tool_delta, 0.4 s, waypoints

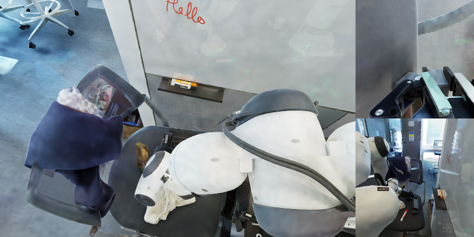R -33 806 381, 21 46 86, 8 -89 45, 30. Camera 843, 0 86 51, 100 0 0

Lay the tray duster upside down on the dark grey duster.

R501500500500500500477
